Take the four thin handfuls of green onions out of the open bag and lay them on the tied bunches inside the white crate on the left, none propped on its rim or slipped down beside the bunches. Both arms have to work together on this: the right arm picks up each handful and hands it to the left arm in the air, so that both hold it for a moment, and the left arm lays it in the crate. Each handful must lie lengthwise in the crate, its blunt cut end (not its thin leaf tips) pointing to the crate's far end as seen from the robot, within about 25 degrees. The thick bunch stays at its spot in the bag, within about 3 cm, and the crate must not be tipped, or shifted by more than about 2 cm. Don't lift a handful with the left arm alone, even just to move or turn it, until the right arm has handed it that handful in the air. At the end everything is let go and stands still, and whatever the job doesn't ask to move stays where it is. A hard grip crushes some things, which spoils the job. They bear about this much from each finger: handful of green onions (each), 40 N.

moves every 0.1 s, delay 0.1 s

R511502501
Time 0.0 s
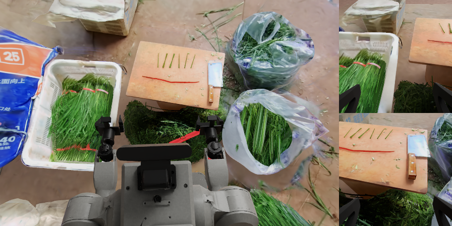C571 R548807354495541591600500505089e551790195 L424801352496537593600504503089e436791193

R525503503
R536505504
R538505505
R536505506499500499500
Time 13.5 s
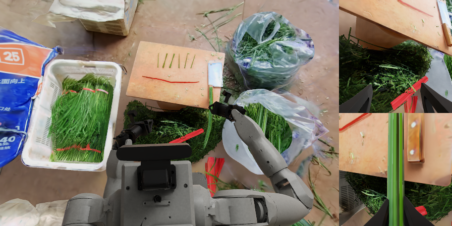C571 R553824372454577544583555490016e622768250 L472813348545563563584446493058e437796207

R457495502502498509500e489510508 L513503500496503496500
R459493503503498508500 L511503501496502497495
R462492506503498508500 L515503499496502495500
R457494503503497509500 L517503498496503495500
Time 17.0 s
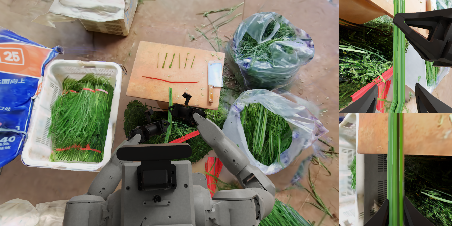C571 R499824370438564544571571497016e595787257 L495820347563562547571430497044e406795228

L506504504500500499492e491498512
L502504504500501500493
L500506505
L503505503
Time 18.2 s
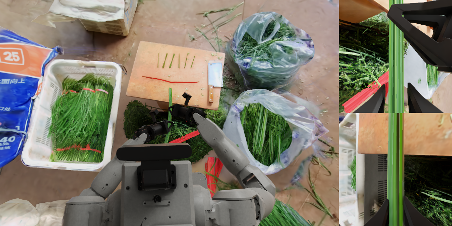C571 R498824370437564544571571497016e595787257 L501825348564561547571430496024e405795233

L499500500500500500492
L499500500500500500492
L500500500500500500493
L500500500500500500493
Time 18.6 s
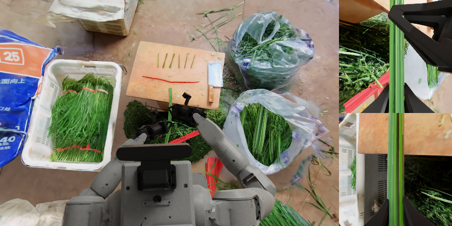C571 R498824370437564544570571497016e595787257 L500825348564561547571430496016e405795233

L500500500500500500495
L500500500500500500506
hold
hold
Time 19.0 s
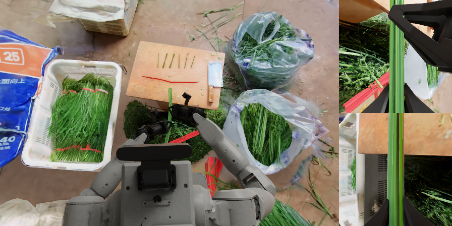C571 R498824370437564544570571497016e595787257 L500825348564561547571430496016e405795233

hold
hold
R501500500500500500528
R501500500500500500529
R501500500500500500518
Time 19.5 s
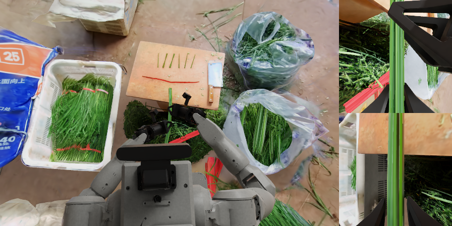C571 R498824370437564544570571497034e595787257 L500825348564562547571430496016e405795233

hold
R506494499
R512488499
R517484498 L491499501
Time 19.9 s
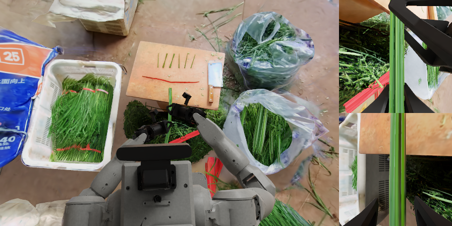C571 R498822370437563544570572497044e595787257 L500825348564562547571430496016e404795233

R524485498 L482499503
R526491496 L470500505
R526496495 L464501505500500502500
R527500496 L463502503500500505500
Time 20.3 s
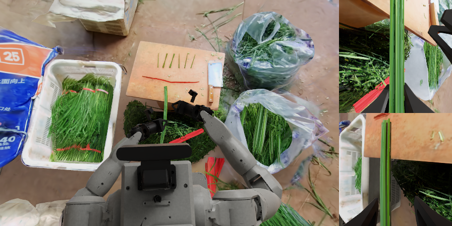C571 R507816371437563545570572498044e601784256 L492824351563561548571430496016e400793233

R528502496 L464501502500501506500e470486503
R528504496 L464500502500501506500e468485505
R529505496 L461501504500501507500
R529505496498501498500 L461499507501501507500
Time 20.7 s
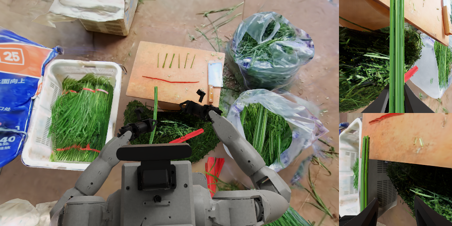C571 R517815371437563545570572498044e608779254 L478825351559566547576435497016e389788233

R530506497498501496500 L463498506501500506500
R529506497498501495500 L463499504501500506500
R529506497498502495500 L463500504500501506500e469480506
R530505497498502494500 L463502503500501507500e468478507
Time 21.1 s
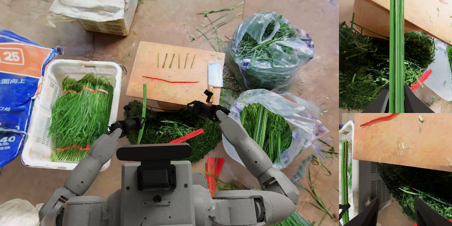C571 R528816371440566545573569496044e614775252 L463824354553570548581442496016e380783234

R530505496498502494500 L461500505501501507500
R529505496498501494500 L460498508501500507500
R529505497498501494500e518482498 L462499506500500507500
R529504497498502494500e518482499 L463501504500501507500e475477505
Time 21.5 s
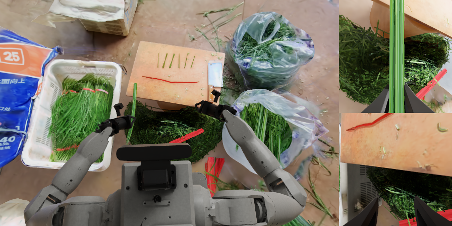C571 R539817371446571545577563493044e619770251 L448824355546574548586449496016e369775235

R531503498499502493500 L462501504500501506500e473474505
R530503498499502494500 L459500506501500507500
R529505497498502494500 L460499507501500507500
R530506497498502494500 L462500506501500507500
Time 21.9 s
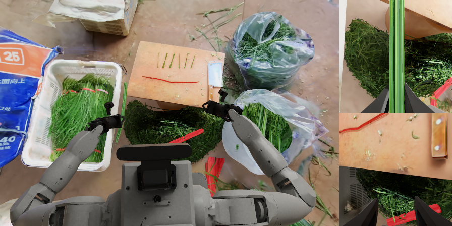C571 R549818371453575546582557491044e625765250 L433824357540578548590457495016e360766236

R530506497498502494500 L462501505500500507500
R530506497498501494500 L462500504500501507500e479474505
R530508497498501494500 L460501505500501507500e479472505
R530508497498502494500 L459499506501500507500
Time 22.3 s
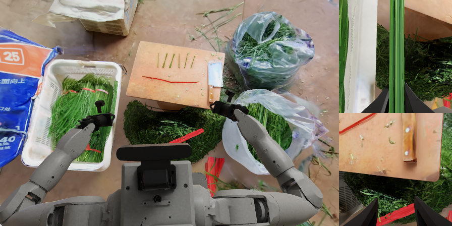C571 R560819371460579546586550488044e629760250 L419824358534581548593464494016e354759237

R530508497498502494500 L459497508501499507500
R529509497498502494500e511485500 L461499507501500507500
R530510498499502493500e510485500 L463501505500501506500
R530510498499501493500 L460503505500500507500
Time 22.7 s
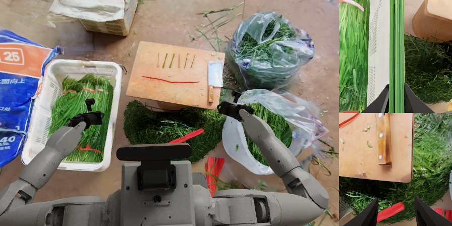C571 R571823371467583545589544485044e632756249 L404823361527583549596472494016e348750238

R528510499499501494500 L460503506500500507500
R527511499498502494500 L461504505501500507500e490481504
R527513498498502494500 L462506505501500507500e491482504
R527514497499502494500 L461507506500501507500
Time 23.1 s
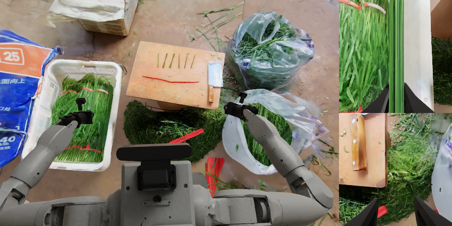C571 R581826371475586545592536483044e634753249 L389825362520585549598481494016e344745238

R527515497499502494500 L462507507501500507500
R525516497498502494500 L463509507501500506500
R524517497498501495500 L465512505500500506500
R523517498499501495500 L465516505500500507500
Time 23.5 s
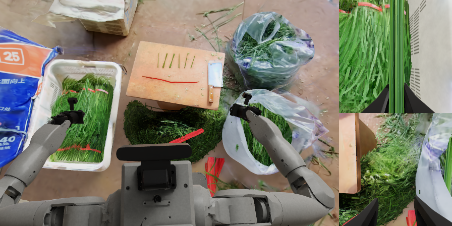C571 R591832371482588544594529480044e635752249 L375829364513586549599489493016e343741240

R524518499499502494500 L467516506501500507500
R522518500499502494500 L469518507501500505500
R520518500499502495500 L472521506501500504500
R519518500499502495500 L473524505
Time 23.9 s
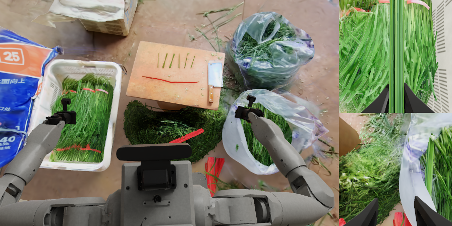C571 R601839370491590543596520478044e634752249 L360836366505587550600499493016e343742241

R517520500499502495500 L476526505
R516522500499502495500 L477528505
R515522501499502495500 L479529505
R514522501499502495500 L482530505
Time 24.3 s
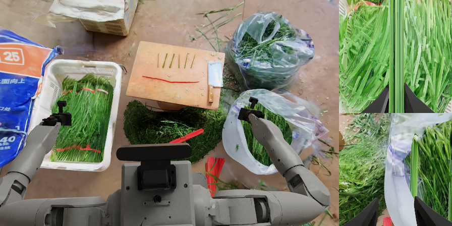C571 R608848370499591542596512476044e632755250 L350846367504587550600500493016e346747244

R513521501499502495500 L484530504
R508513501499501497500 L492519503
R506510501500501498500 L494516503
R507511501500501497500 L495517503
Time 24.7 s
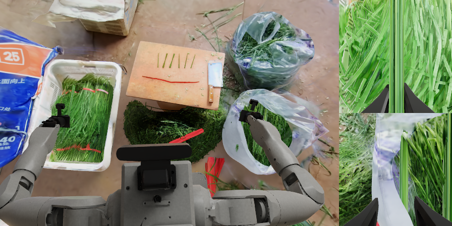C571 R612855370505591540596507474044e630759252 L345857367504587549600500493016e350753247

R508512500500501497500 L491517503
R505510499 L496515502
R502506500 L500509501
R502504501499500499500 L500507502
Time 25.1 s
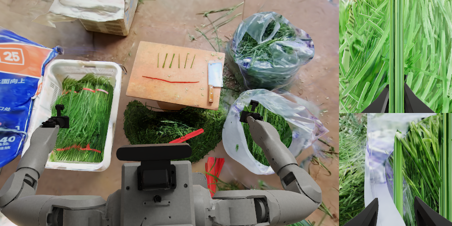C571 R615858370508591540596504473044e628760252 L341862368503587550600500494016e353756250

R502504502500500498500 L499507501
R502505501 L496507501
R503506499 L498509500
R503506498499501499500 L500509501
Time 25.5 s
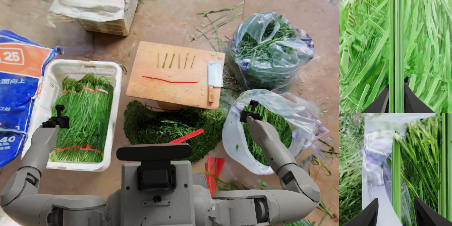C571 R616860370509591540596502473044e628761253 L340864368503587550600500493016e354758251

R503504500 L500508501
R501503501 L500506501
R501502500 L500503500
hold
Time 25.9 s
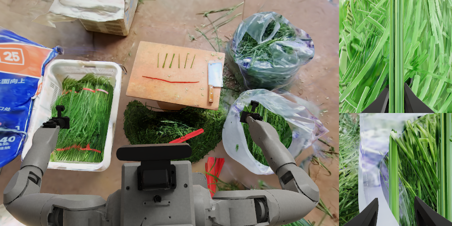C571 R617861370510591540596501472044e627762253 L340867368503587550600500493016e355759252

hold
hold
R500509505 L501503500
R500517510 L501506500
R498523514 L502509500
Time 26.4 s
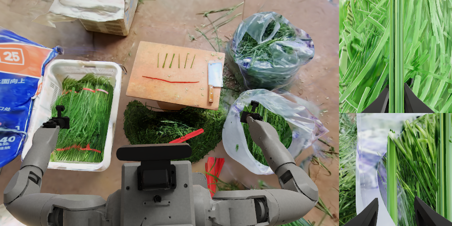C571 R618863371511591539596500472044e626763255 L339867368503586550600500493016e356760252

R496523515 L502509500
R498514511 L502506500
R499511508501500499500 L502504501
R499513506 L501503501
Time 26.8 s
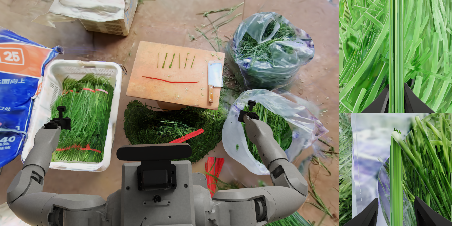C571 R616872375510591540596501473044e620768260 L340870368504587550600500493016e357761253

R501514505 L501504500
R498512504 L501504500
R497507503 L501503500
R499505502500500501495 L502502500
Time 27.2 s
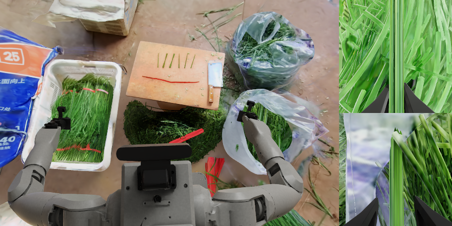C571 R617876376511591540596500473044e617770262 L340871368503587550600500493016e358762254

R501505501500500500495 L501502501
R501506501 L501503500
R498508501 L501503500
R497508501 L501502500
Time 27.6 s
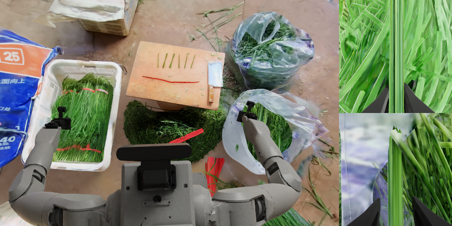C571 R617878377511591540596500473039e616771263 L340872368503586550600500493016e358762254

R499505501
hold
hold
hold
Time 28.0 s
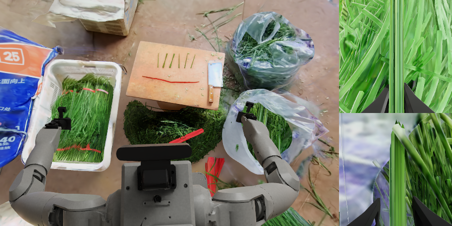C571 R617880377511591540596500473039e615772264 L340872368504587550600500493016e359763254

hold
R500500500500500500495 L501504500
R500500500500500500495 L501507500
R500500500500500500492 L501507500
R500500500500500500492 L502507500
R500500500500500500492 L501508500
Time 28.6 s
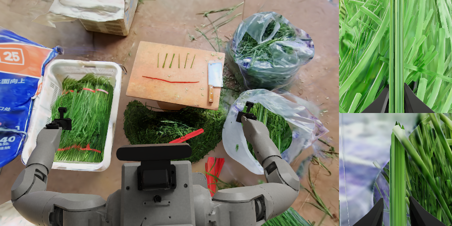C571 R617880377511591540596500473029e615772264 L340874368503587550600500493016e360764255

R500500500500500500492 L502507500
R500500500500500500492 L500500500
R500500500500500500492 L500500500
R500500500500500500493
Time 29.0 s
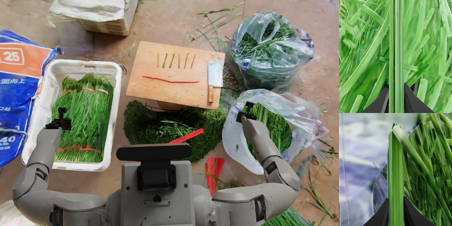C571 R617880377511591540596500473017e615772264 L339875369504586550600500493016e360764256

R500500500500500500494
R500500500500500500495 L500501500500500500519
R500500500500500500495 L501501499500500500519
R500500500500500500506 L500502498500500500513
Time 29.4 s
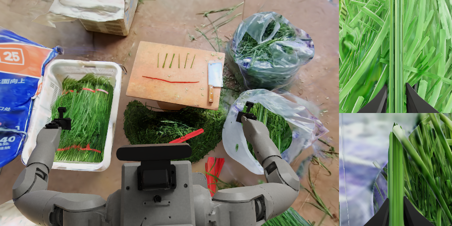C571 R617880377511591540596500473016e615772264 L339875369504586551600499493027e360764256

L499502498
L499501498
L499501498
L499501499
hold
